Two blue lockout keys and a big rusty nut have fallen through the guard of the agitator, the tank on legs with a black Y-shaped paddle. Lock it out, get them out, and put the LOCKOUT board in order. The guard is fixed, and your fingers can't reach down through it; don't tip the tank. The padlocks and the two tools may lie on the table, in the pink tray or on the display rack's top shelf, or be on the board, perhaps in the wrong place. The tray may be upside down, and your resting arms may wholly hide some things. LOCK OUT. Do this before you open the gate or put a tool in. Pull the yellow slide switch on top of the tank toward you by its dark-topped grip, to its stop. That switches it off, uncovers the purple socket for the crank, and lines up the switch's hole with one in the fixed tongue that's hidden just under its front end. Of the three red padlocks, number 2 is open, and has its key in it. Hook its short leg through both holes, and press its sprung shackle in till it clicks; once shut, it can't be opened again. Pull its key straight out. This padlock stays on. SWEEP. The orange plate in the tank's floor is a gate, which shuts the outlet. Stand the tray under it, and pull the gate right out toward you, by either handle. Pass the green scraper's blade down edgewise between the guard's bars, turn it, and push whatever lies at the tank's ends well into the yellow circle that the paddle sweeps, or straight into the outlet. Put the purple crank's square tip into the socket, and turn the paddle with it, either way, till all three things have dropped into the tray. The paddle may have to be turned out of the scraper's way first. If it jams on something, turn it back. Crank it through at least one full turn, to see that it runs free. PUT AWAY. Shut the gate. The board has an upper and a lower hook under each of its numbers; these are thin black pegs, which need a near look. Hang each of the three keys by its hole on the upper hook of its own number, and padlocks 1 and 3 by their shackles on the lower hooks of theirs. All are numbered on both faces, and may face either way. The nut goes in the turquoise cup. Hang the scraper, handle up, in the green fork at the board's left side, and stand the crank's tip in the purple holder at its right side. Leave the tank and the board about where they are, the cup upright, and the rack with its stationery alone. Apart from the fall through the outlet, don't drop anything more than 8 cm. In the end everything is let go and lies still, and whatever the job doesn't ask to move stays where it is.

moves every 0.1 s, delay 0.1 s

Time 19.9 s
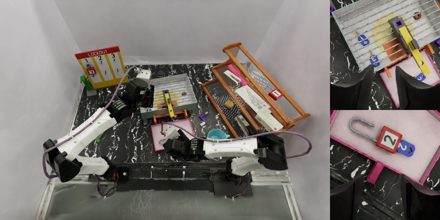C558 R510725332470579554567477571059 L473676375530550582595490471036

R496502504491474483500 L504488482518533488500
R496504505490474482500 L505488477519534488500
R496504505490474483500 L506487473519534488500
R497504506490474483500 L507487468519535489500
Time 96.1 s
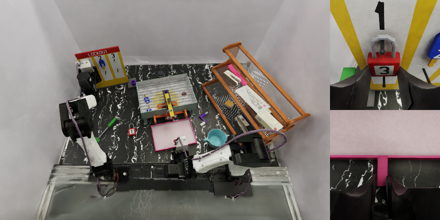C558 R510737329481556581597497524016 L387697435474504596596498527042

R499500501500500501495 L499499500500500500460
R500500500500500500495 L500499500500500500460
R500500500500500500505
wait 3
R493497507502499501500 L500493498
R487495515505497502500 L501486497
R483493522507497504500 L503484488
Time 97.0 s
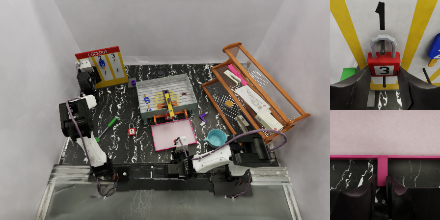C558 R509737330481556581597498525016 L387697435474504596596498526042

R482491527509497504500 L506481480
R483489531511498506500 L509480468
R483487533513499507500 L512485458
R485487532514500507500 L522502463
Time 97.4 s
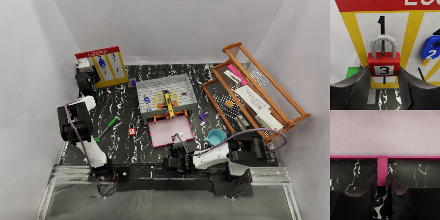C558 R506737337478552583596498527016 L388691429474501596596498526042

R485486531514501507500 L531516472
R486485527513501507500 L534523482497500499490
R488486525511500507500 L540527491
R490487523510500506500 L540521496
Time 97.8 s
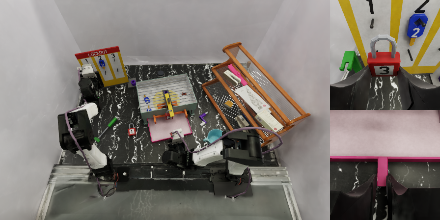C558 R504737344477544587596497527016 L397697422476506597597499524042

R490487522510500506500 L538517500502498500490
R491488517509500506500 L525514500502497500490
R492489517507500505500 L525521501500497500490
R493491517506500503500 L526524501499496499490
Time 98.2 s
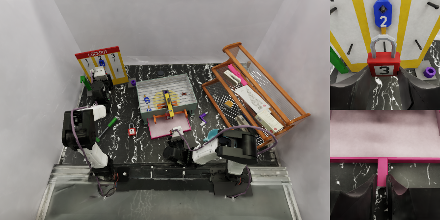C558 R503737349476540589596497527016 L408699423478503597598499522042

R494493519505500503500 L535525503499497499490
R494493516504499503500 L529522501
R495494516504499502500 L524520502
R495495515503499502500 L517516503500496499490
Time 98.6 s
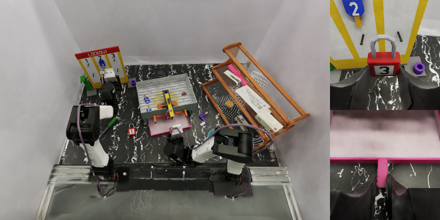C558 R502736353476538589596497527016 L419704425480504598598500520042

R496496515503499501500 L518515505501497499490
R496496514 L520514506
R496497512 L516508506
R497498512502500500500 L508500508503497499490
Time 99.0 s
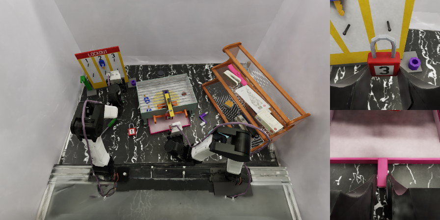C558 R502736357476537590596497527016 L424710426479506598598501521042

R498499512501501500500 L503497510503496498490
R499500512 L500497511502496498490
R499500512501502500500 L500500511502497499490
R500501511 L499503510501497499490
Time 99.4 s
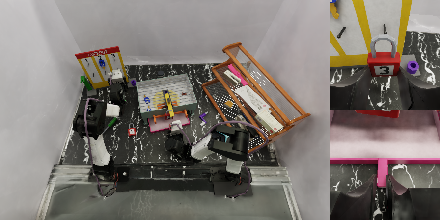C558 R502736359477536590597497526016 L424709429478503597597501522042

R500502512501502499500 L499505509500497499490
R500502510 L498504506500497499490
R500502508 L499501504
R501502505 L499501502
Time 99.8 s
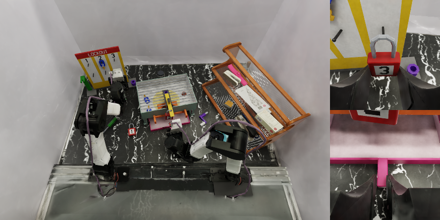C558 R502736361478536591597497524016 L424710431477503597597501523042

R501502504 L499501501
R501502504 L499501501
R501502504 L499501501
R501502503 L499502501
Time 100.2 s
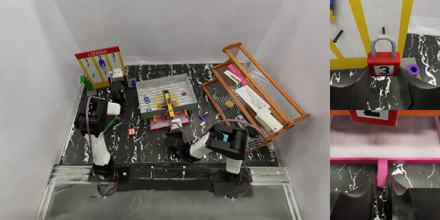C558 R502736361478535591597497524016 L424710431476503597597501524042

R501502502
L501502500
L502500500
L503499500
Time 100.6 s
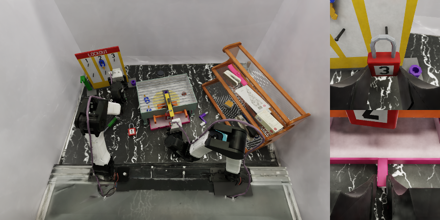C558 R502736362479535591597497524016 L423710431474504597597500526042

L503499500
L502499500
hold
hold
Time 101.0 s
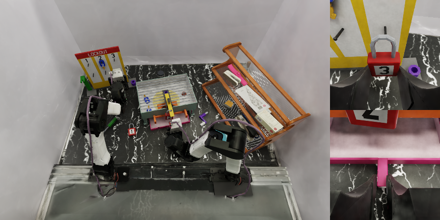C558 R502736362479535591597497524016 L424710431475503597597500525042

hold
L500500506
L499502512
L499504517501500500490
L498508518
L496510515
L494507514500499500490
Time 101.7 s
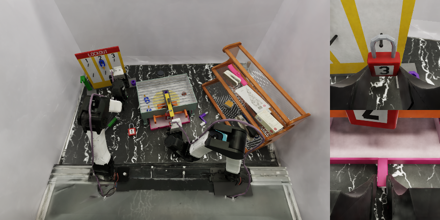C558 R502736362479535591597497524016 L424711437475502597597499525042

L493505514
L494505514
L493506513500499500490
L494506511
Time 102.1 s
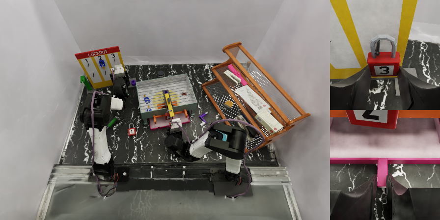C558 R502736362479535591597497524016 L424712441473501596596499527042

L494506509
L494509506
L495511503
L496514500497500500490
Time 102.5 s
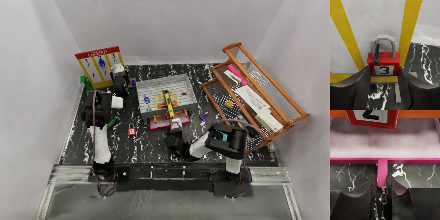C558 R502736362479535591597497524016 L423713444473501596596499527042

L496511500
L496507500
L496505500
L496505500
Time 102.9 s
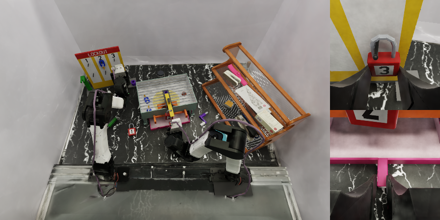C558 R502736362479535591597497524016 L423715444473502596596499527042

L496506500
L496505500
L497504500
L498502500
hold
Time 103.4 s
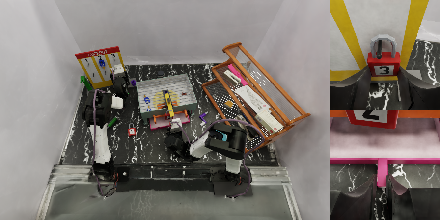C558 R502736362479535591597497524016 L422716444472503596596499528042

hold
hold
hold
hold
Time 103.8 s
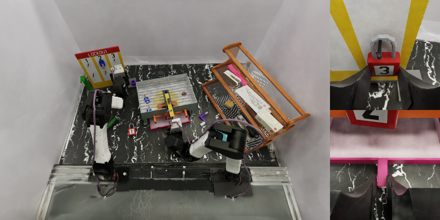C558 R502736362479535591597497524016 L422716444473503596596499527042

R501501500499500499540 L501501499499500500519
R501501500499500499540 L500501499500500500519
R499500499499500500540 L500501499500500500518
R495497497500498502515
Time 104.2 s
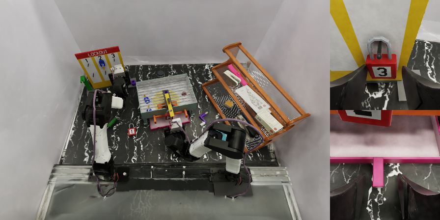C558 R504738363481536591597494522057 L422716444473503596596499527060

R495497497500498502511
R495497497
R496497498
R496497498
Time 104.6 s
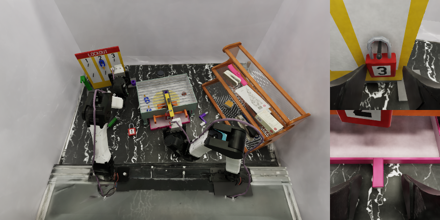C558 R504738363481536591597494523067 L422716444473503596596499527060

R496497498
R496497499
R497497499
R500493489 L504502487
R502489480 L507503475
R507479471 L509506465497501500500
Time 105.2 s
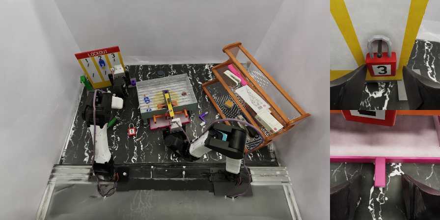C558 R502737360477537590596495526067 L422719441473505596596500527060

R513472468501503502500 L510497463497502499500
R519479480502506500500 L511481477
R528479493501503494500 L510482483496503497500
R535481504500499488500 L509494484488505496500
